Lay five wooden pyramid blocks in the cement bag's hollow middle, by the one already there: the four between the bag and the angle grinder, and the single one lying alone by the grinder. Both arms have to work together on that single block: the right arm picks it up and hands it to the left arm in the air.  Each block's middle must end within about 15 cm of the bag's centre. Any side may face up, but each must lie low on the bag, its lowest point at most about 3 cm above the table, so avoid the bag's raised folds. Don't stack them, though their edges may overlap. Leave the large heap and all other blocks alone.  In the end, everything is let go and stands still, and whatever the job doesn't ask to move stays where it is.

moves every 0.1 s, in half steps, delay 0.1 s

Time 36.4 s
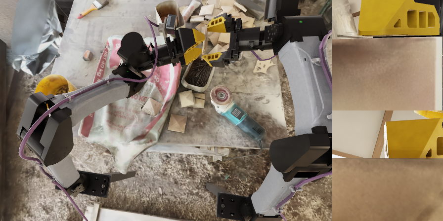C572 R521602332409535521489527405074 L521600332597487519492405471092

R475486490503492502490 L504506501
R476484489505492504490 L503504500
R476482491505492504490 L502498497
R476482491505492504490 L502498497
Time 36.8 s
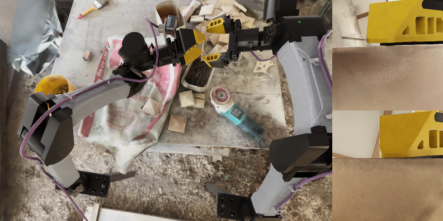C572 R521603332409536520489526404074 L521601333597488520494404471092

R477482490505492504490 L502498497500502500460
R477484490505492504490 L502500494498502499460
R480490490502494504490 L502492491501504498460
R500500500500500500490 L500500500500500500500
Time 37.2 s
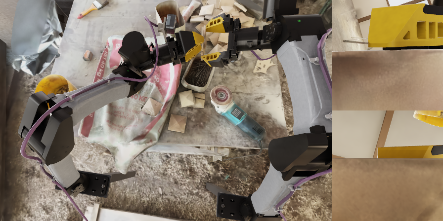C572 R521604333410538521488526404074 L521601334597488522494405471044

R500500500500500500490 L500500500500500500510
R497496498 L501506498499500502519
R497496498 L501506498499502502511
R498494499 L500506497
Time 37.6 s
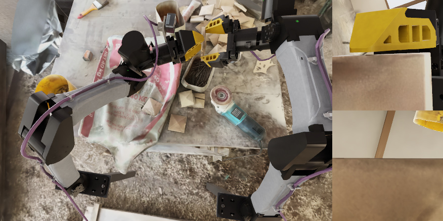C572 R521605333410539521488526404074 L521600334597487522494405470053

R498494499 L500506497
R500494497 L501506498
R500494497 L501506498
R498494499 L501506498
R500494497 L501506498
R498494499 L501506498
R518496504500502503490 L501504498497500500540
R535496510500508503490 L501506498497500500540
R539498513502508501490 L501524498495508493520
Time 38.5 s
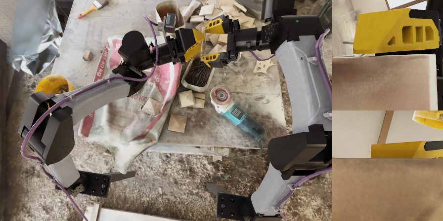C572 R521604333409537520489526404074 L521601334597488522494405470092

R543502516501512498490 L502540501491514485500
R539502515501510496490 L500532500490514480500
R536504516501510496490 L492506497496512476500
R533498513502510497490 L488490496498508483500
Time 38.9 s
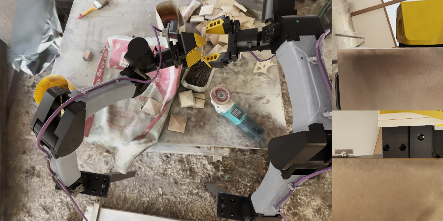C572 R521605333409537520489524404074 L523608335597484517488404476093

R533494513505510497490 L487486497500504487500
R533494513505510497490 L486486499502502491500
R534496514505510497490 L486486502503500492500
R531496512504510495490 L486486502503500492500
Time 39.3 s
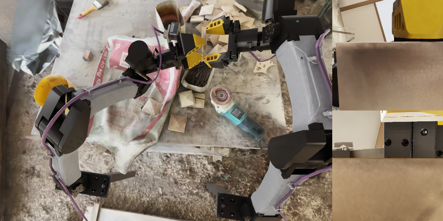C572 R522605333409537521488524404074 L523608334597481515485404478093

R523496510504508495490 L486486502503498492500
R511496506504504495490 L489490501
R503496502 L490498503
L492500504
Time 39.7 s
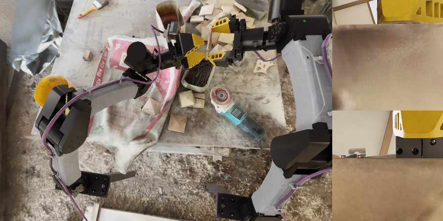C572 R525605334410537523486525404074 L523606333597478514482405476093

L493500505
R500496500 L495500506
R500496500 L498498503
R498496499
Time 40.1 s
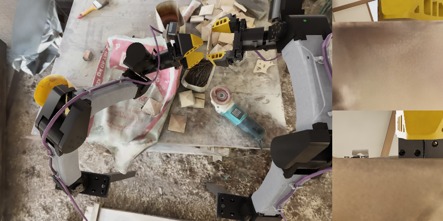C572 R526605335411538524485525404074 L522606333596478514482405476093

R498494499
R498494499
R500496497
hold
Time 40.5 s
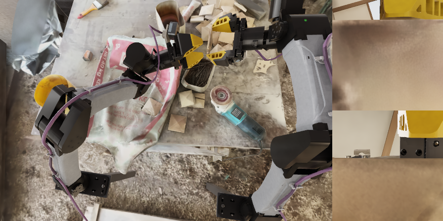C572 R526604335411538524485526405074 L522606333596478514482405476093

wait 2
R481500492499496502490
R463500486499492502490
R457500484500490500490
R451500482499488502490
R466502486499492502490
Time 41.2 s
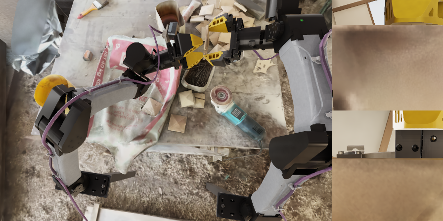C572 R521604333410538521489527404074 L522606333596478514482405476093

R483502492
R495502496
R497504498
R497504498
R497504498
R497504498
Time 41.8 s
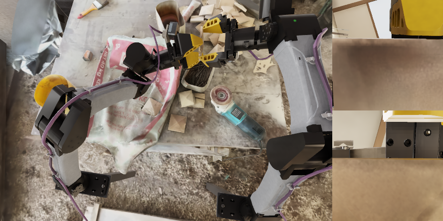C572 R519604333410538520490527404074 L522606333596478515482405476093

R497504498
R497502498
R497500498
R497498498
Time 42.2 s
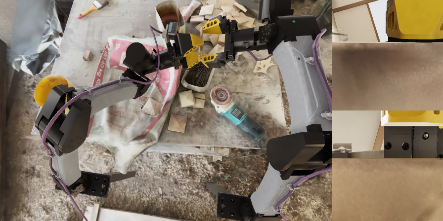C572 R519604333410538520490527404074 L522606333596478515482405476093

R497498498
R497498498
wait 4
L500494497502500501494
L498490496502500501494
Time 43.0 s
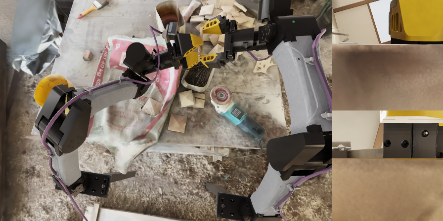C572 R519604332410538520490527404074 L522607334596478515482404477091

L498488496500500500490
L498490496500500500492
L500494497
L498496499
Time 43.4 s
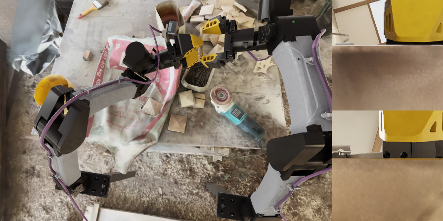C572 R519604332410538520490526404074 L522605333596478515482405476081

hold
hold
L498496499500500500494
L500498500500500500494
L500500500
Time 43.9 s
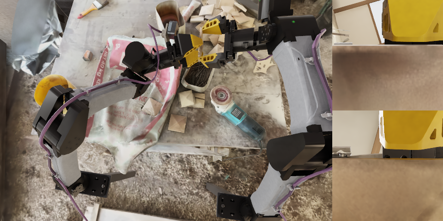C572 R519604332409538520490526404074 L522605333596478515482405476075

hold
hold
hold
L500502500500500500460
L500502500500500500460
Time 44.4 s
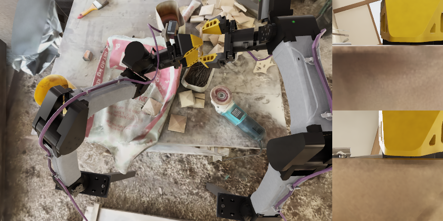C572 R519604332409538520490526404074 L522605333596478515482405476075

L500502500500500500460
L500502500500500500460
L500502500500500500460
hold
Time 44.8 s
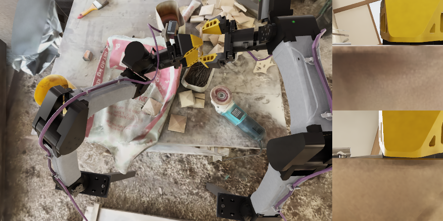C572 R519604332409538520490526404074 L522605333596478515482405476075

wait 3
R500502500500500500520
R500502500500500500521
R500502500500500500518
L502496501
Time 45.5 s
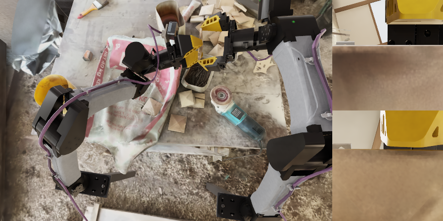C572 R519604332409537519491526404092 L522606333597479515483404477075

L500494500
L500494500
R530504511500508497500 L502494501
R556502519500514497500 L500494500
R596502514510520485500 L475488503507498498490
R631504509519526472500 L447484506514496498490
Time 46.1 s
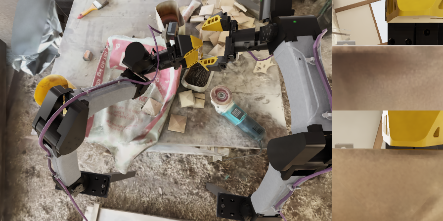C572 R523604333410537522488527404092 L522606333597479515483404477075

R635508484538520448500 L430532531507472523490
R622514464550510427500 L418568555503450545490
R608520450555498411500 L426594551503444571490
R608526447555490401500 L435620543504444589490
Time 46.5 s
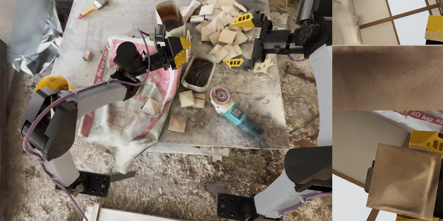C572 R542602330424551541489551415092 L511613340594495533503403474075

R616536444547484395500 L435632530505456603490
R628542441539482388500 L428640520505464613490
R636542434530478384500 L419646502502480621490
R635538426523472383500 L416632487502492624490
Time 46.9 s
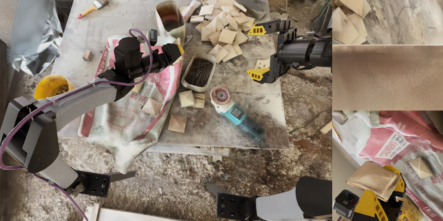C572 R556603320449569551524569432092 L499633345576538552555419479075

R634532417513466380500 L411626471496510624490
R637530410506464380500 L405630459489520627490
R633526406493462383500 L399626456483526619490
R631522405486462385500 L396632454475530613490
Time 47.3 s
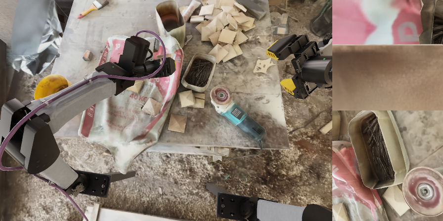C572 R573604308481582554567551446092 L487646343546573551589462475075

R617516416481464398500 L408642448465528592490
R604516426478468409500 L426640445462524574490
R581516449478476431500 L450618453466516550490
R560518466480482448500 L467598464473510535490
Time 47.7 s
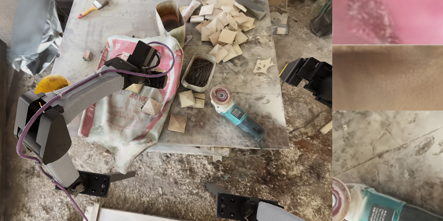C572 R584603297507586551589518459092 L475665337518592535594494467075

R545514479483490466500 L483570474480506522490
R537514486486496476500 L492552481484502513490
R531510486488500483500 L497536485488502509490
R530510488490502484500 L498528486489502507490
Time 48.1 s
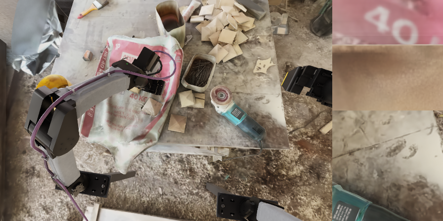C572 R586604296511586549593508464092 L473671335513594530594498466075

R527510488490504487500 L500526487489500507490
R527510488490504487500 L500526487489500507490
R523510490492504491500 L500526487489500507490
R515508494492502494500 L498528486489500507490
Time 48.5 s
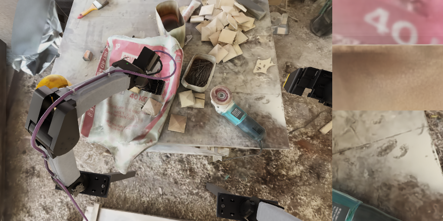C572 R589604295516587547593503464092 L473671335513594530594498465075

R508506499 L497526485491500505490
R503506502 L497516488493500505490
R501504506 L499506494
R499502507
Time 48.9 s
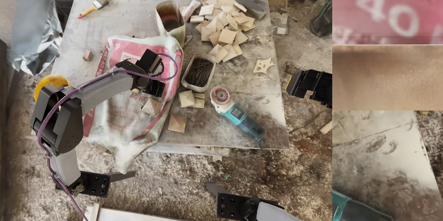C572 R590605294518587545593500463092 L473674333510596526594500465075

R499502507
R499498507
R499494504
R498492503
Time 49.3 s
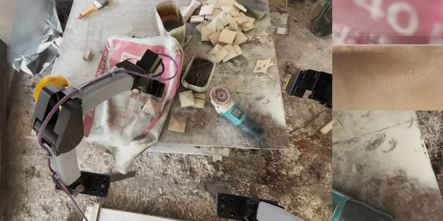C572 R590606295517588544593500463092 L473674333510596526593500465075

R499494502
hold
hold
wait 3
L500500500500500500514
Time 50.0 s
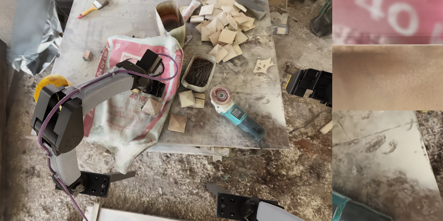C572 R590605295517588544593500463092 L473674333510596526594500465075

L500500500500500500511
L500500500500500500510
hold
hold
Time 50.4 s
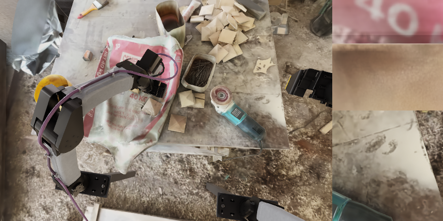C572 R590605295517588544593500463092 L473674333510596526594500465086

hold
L503464505508500493500
L509426512514500488500
L524404486517520485500
L539382460518540484500
L552392421515568491508
L556424394508590499508
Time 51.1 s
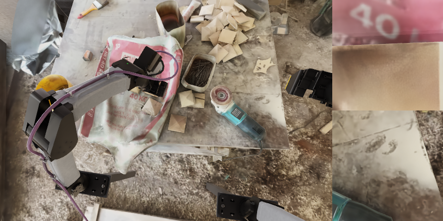C572 R590605295517588544593500463092 L477662331517593532589500454088

L552462378503602510500
L546482373500606516500
L548472380502608514500
L553456384505608509500
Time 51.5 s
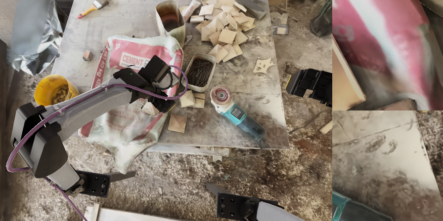C572 R590605295517588544593500463092 L488660313523595522556505417092

L550456392505606509500
L548460397507604511500
L539468411504592511500
L532480421501582511500
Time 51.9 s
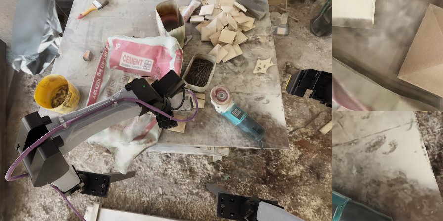C572 R590605295517588544593500463092 L497657298524596513509511401092

L517488442498562509500
L509496459498546506500
L501504473495530503500
L499502479493520502500
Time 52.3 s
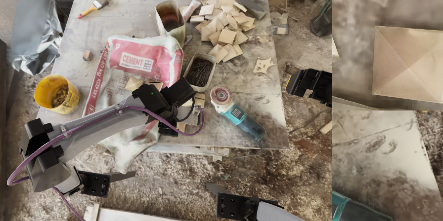C572 R590605295517588544593500463092 L500656292522597510485513402092

L501500483493514499500
L502500484493510499500
L502500484494508498500
L502498484494508498500
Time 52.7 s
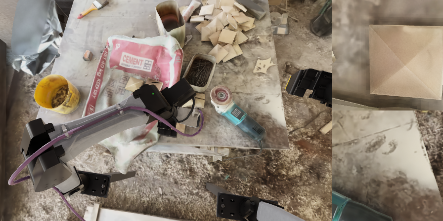C572 R590605295517588544593500463092 L500656292521597509483513402092

L503498487494508498500
L500500490496504499500
L499498494
hold
